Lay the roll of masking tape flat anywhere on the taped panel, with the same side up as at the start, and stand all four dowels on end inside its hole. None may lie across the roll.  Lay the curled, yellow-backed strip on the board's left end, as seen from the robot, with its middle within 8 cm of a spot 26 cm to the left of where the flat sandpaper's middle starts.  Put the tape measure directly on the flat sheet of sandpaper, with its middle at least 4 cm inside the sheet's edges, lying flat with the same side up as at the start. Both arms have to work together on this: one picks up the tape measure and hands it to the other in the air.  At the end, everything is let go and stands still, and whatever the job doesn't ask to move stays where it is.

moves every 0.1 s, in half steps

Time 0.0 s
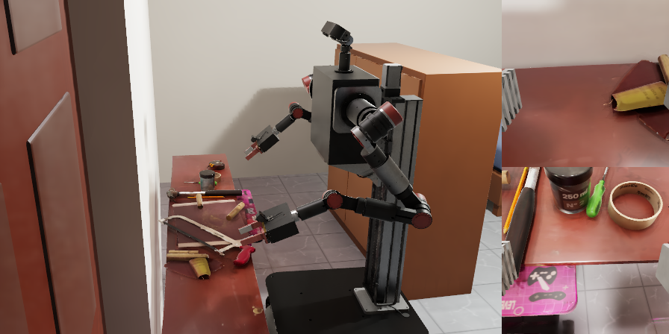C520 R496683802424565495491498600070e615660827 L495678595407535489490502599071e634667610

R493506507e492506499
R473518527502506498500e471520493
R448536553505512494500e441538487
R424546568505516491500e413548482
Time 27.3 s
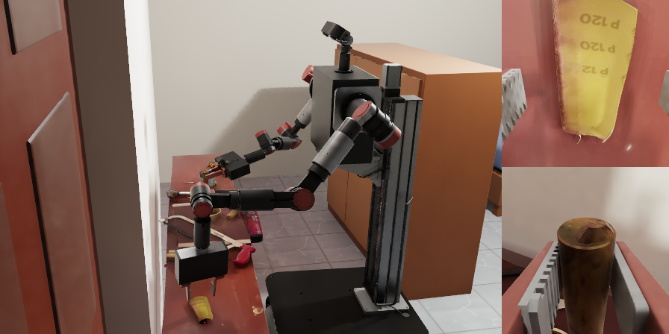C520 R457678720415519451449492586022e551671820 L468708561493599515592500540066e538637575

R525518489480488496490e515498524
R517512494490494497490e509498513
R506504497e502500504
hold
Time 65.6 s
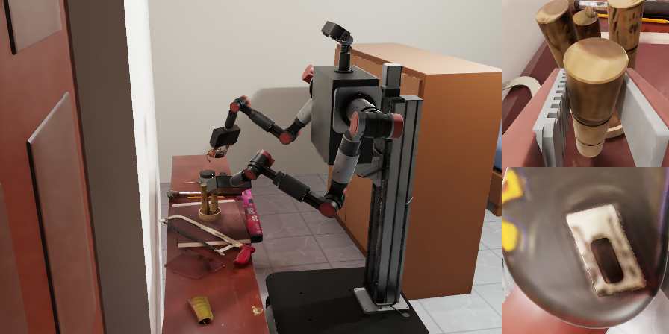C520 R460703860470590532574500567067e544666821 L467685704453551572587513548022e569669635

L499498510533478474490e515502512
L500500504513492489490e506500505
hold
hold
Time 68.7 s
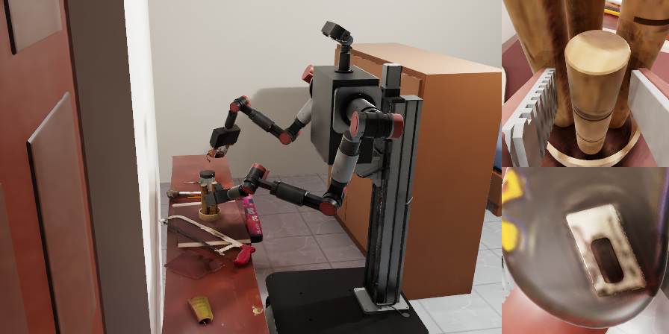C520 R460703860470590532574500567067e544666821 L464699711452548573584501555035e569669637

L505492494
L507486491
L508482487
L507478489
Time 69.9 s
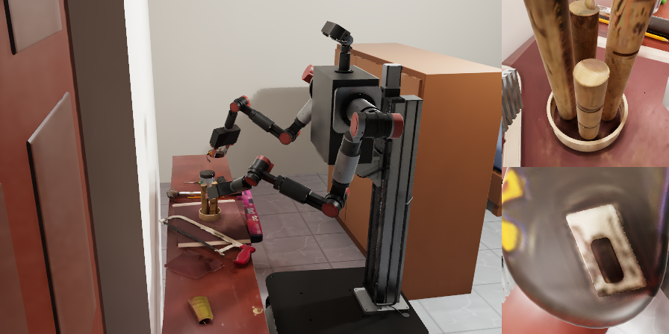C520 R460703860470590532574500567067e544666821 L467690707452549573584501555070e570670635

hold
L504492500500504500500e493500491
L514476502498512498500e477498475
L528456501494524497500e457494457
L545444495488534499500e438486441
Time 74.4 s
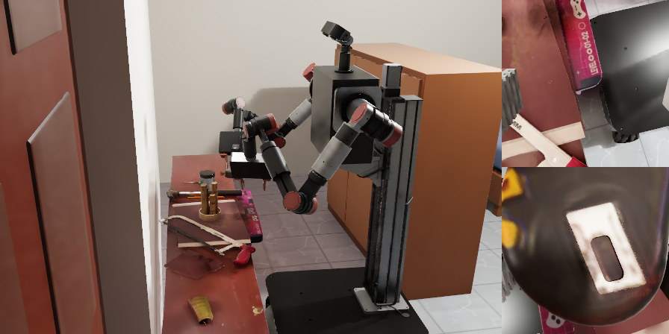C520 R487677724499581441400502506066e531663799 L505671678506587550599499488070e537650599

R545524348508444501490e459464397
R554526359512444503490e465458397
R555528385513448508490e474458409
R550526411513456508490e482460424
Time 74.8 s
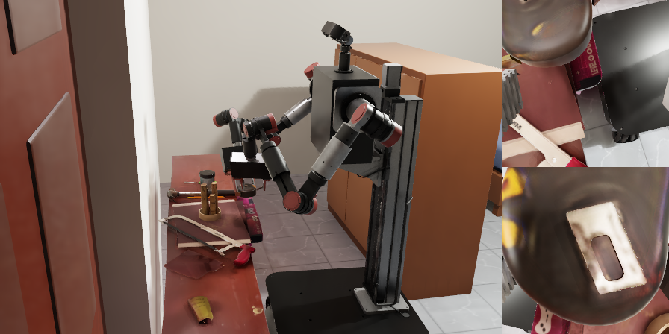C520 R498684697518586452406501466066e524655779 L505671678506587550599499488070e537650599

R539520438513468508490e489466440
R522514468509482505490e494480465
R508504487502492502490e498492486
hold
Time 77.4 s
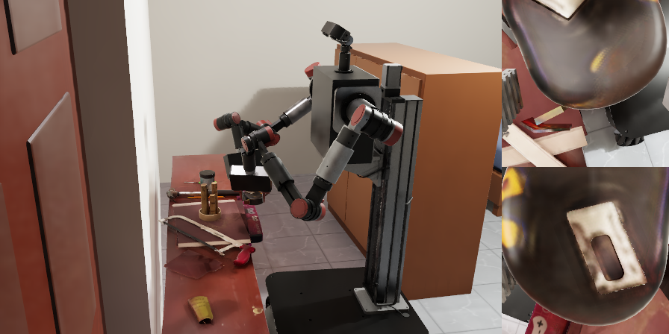C520 R503686690521589459411500454066e523651772 L505683677507586550599500487070e542655597

L501508506
L499506506
L499506506
L501506506
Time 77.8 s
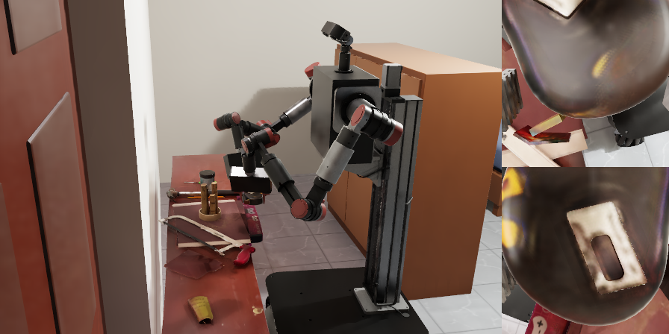C520 R503686690521589459411500454066e523651772 L505685678507586550599500487070e543655597

L501506506
L500504504
L500502502500500500490
L500500500500500500490
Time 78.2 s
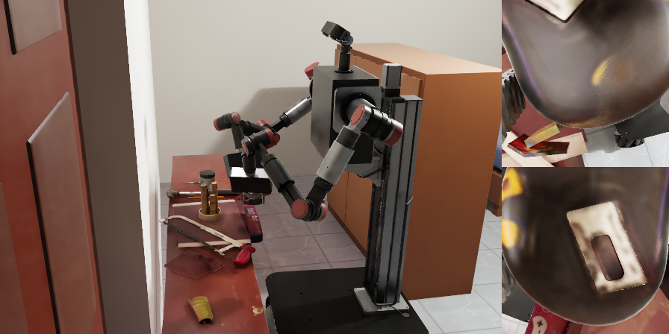C520 R503686690521589459411500454066e523651772 L505685679507586550599500487067e543655598

L500500500500500500481
L500500500500500500490
L500500500500500500490
L500500500500500500490
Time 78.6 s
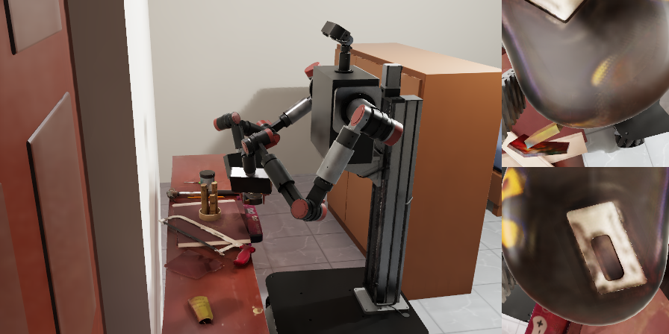C520 R503686690521589459411500454066e523651772 L505685679507586550599500487067e543655598

hold
hold
hold
R500500500500500500514
hold
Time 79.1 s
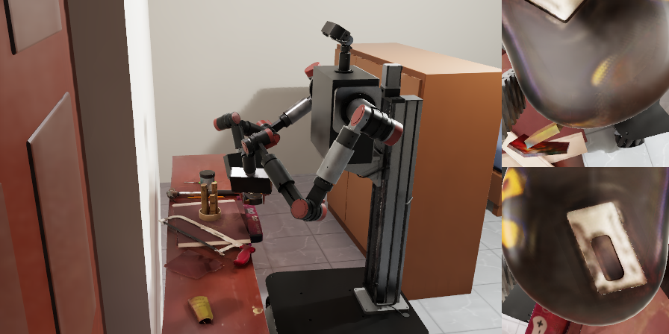C520 R503686690521589459411500454069e523651772 L505685679507586550599500487067e543655598

hold
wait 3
R498496504
R495492506
R495488509
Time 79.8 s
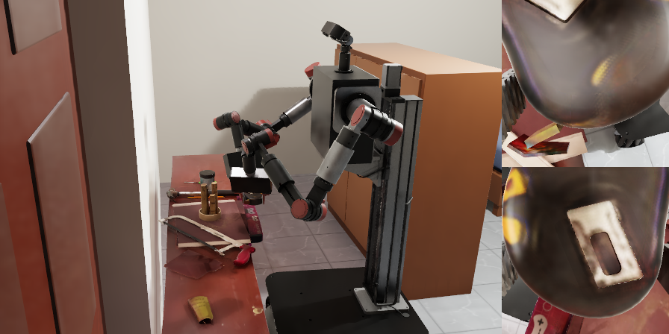C520 R502685691521588459411500454070e522651772 L505685679507586550599500487067e543655598

R492484515
R492482515
R493480511
R493478509e499494492
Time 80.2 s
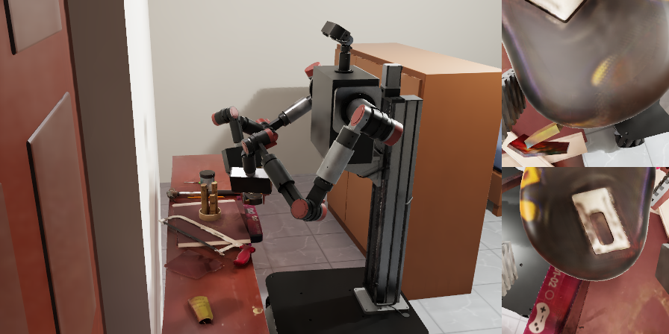C520 R500681694521589459411500454070e521650773 L505685679507586550599500487067e543655598

R493478511e501494490
R495480511
R495480511
R495484508
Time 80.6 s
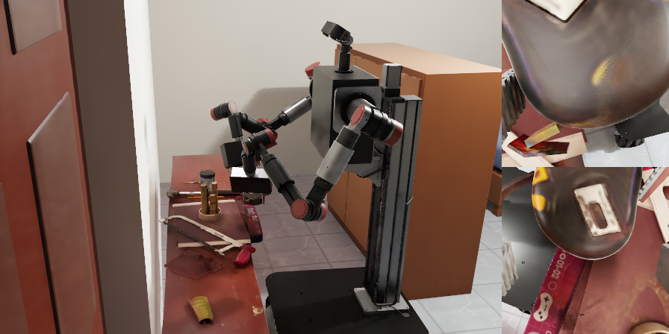C520 R499676696521588459411500454070e520649772 L505685679507586550599500487067e543655598

R495488506
R498494504
hold
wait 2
L478510483500486498490e505502491
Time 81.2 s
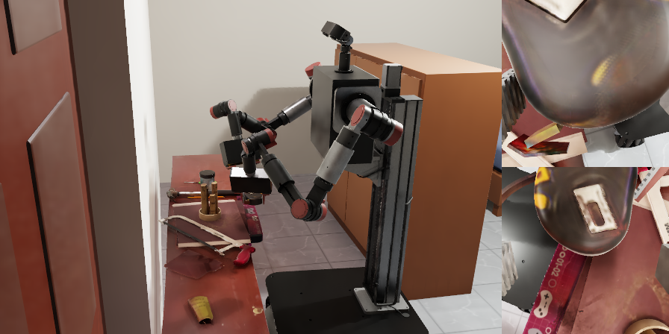C520 R499675696521588459411499453070e520648772 L504686679506586550599500489067e544656596

L423538437501454494490e523506460
L366568366501418492490e540506428
L338584293498398496490e557504408
L349578248494398501490e561496408
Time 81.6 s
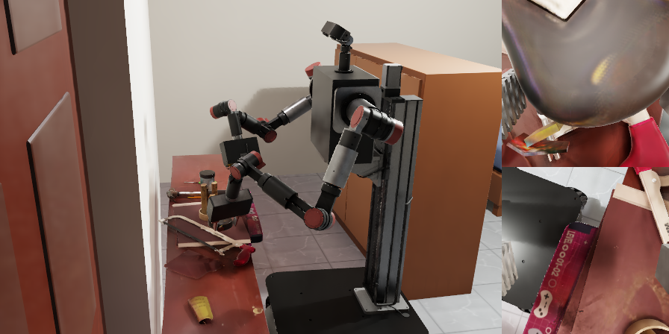C520 R499675696521588459411499454070e520648772 L476700646478586546587496549066e552656583

L389558256493416505490e553490421
L437530330495448506490e538492450
L480510431498480502490e514496481
L497502490
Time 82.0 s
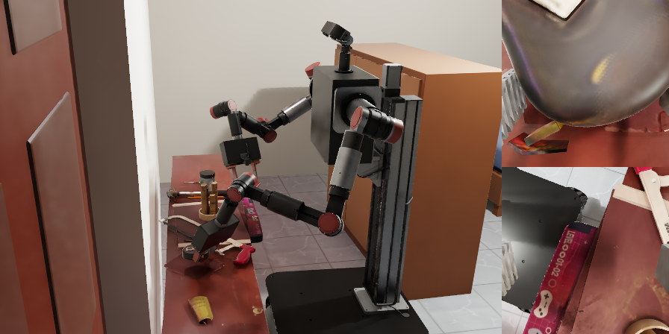C520 R499675696521588459411499454070e520648772 L464706616463587533567500575066e558655573

hold
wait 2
L500504502500500500504
L498510504
L497518506
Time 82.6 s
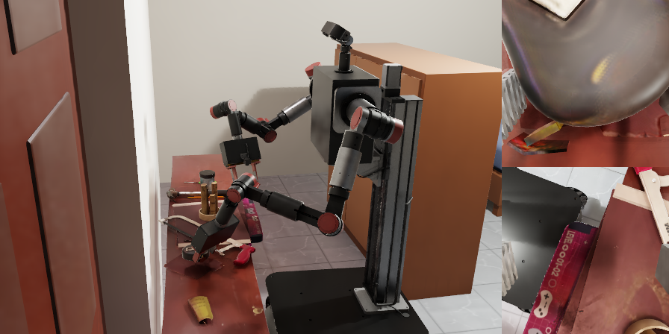C520 R499675696521588459411499454070e520648772 L464707617463587533566500575066e558655574

L495522508
L495524508
Re507502489 L497524506
Re510502487 L497524506
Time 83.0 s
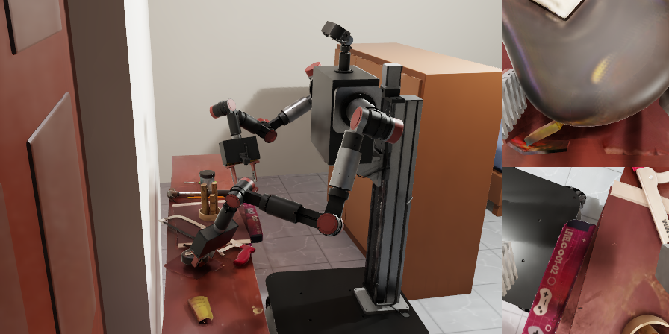C520 R498675697521589458411500454070e520648772 L463712618463587533566500575066e558657576

L498524504
L498524504
L500522502
L500516500
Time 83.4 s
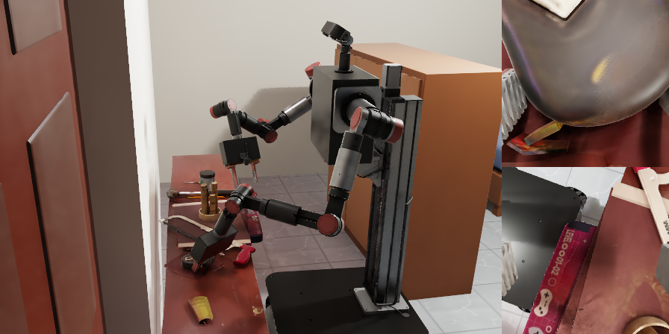C520 R498675697521588458411500454070e520648771 L462717619463587533566500575066e559658577

L500510500
L500504500500500500514
Re507500491 L500502498500500500505
Re505500491
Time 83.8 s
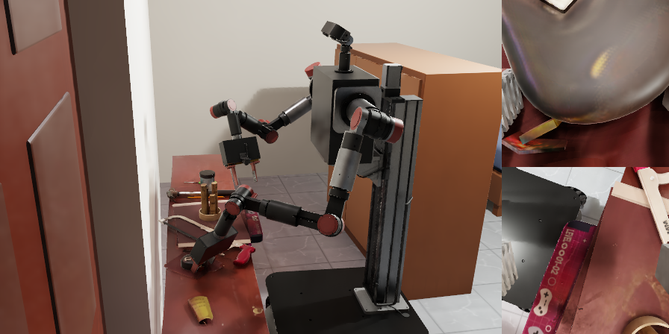C520 R498675697521589459411500454070e521649770 L462717619463587533567500575069e559658577

hold
hold
hold
R500496504 L500494500
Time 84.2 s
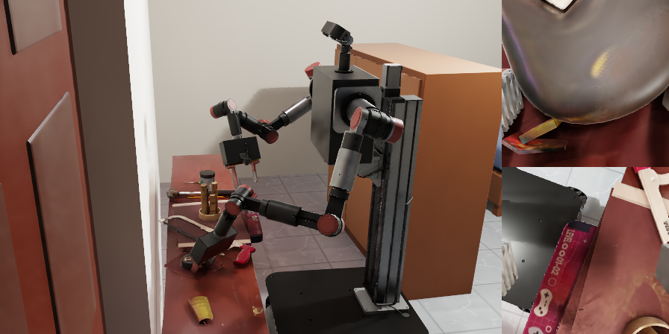C520 R499675697521588458411500454070e521649770 L462717619463587533567500575069e559658577

R497492510 L500488500
R496488516 L500482500
R496486522 L500476500
R494484521 L500472500
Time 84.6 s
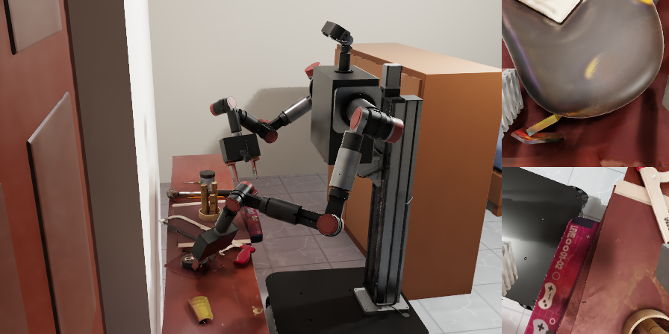C520 R498672700521588459411500454070e520648771 L463714619464587533567499574069e559657577

R494484521 L500472500
R496484522 L500474500
R496484522e500498496 L498474500
R494484521e501498494 L498472500
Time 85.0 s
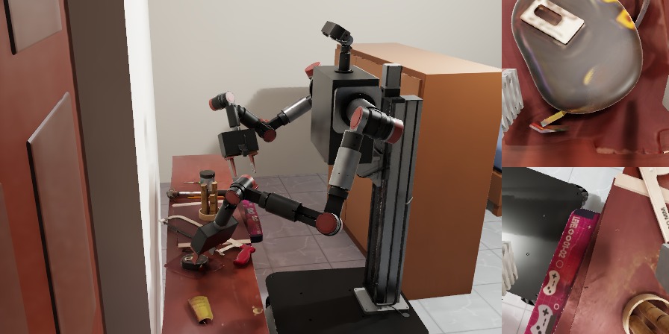C520 R497669705521589459411500454070e519648773 L463708620464587534567499574069e557656576

R493486523 L500472500
R496484522 L500472500
R496484522 L500472498
R496488518 L500478500
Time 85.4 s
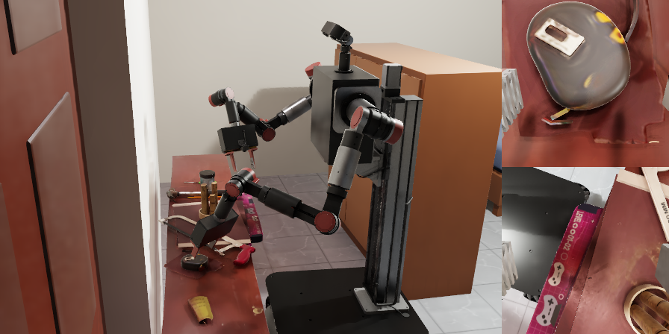C520 R496666709521588459411500454070e518647774 L463703619464587534567499574069e556655575

R497492512 L500486500
R497496506 L498492500
hold
hold
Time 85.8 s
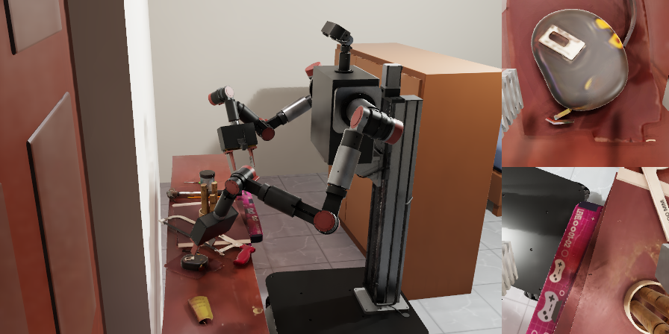C520 R496665710521588459411500454070e518647774 L463701619463587534567499574069e556654574

hold
hold
hold
hold
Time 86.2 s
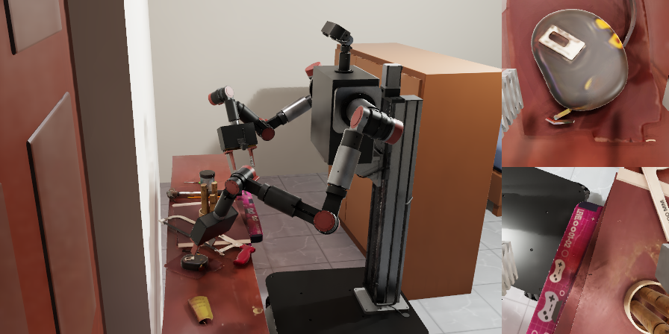C520 R496665710521588458411500454070e518647774 L463701620463587534567499574069e556654574

hold
hold
hold
hold
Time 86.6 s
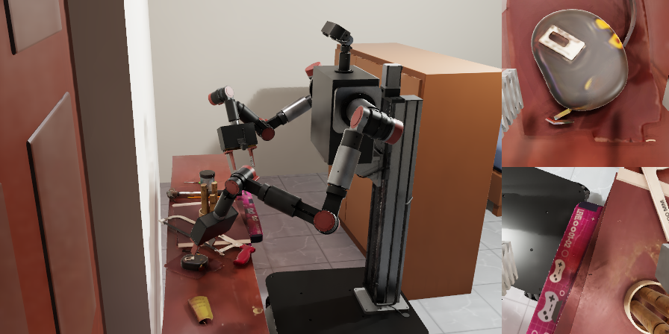C520 R496665710521588458411500454070e518647774 L463701620463587534567499574069e556654574

hold
hold
hold
hold
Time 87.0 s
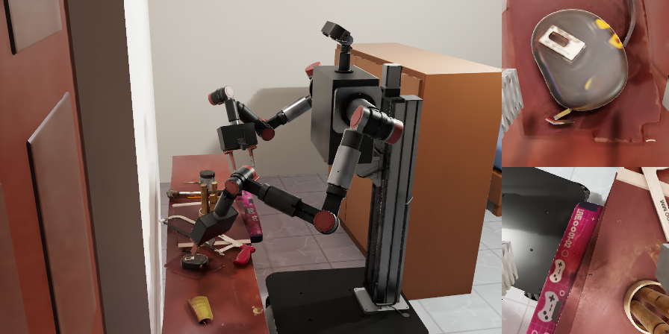C520 R496665710521588458411500454070e518647774 L463701620463587534567499574069e556654574

done
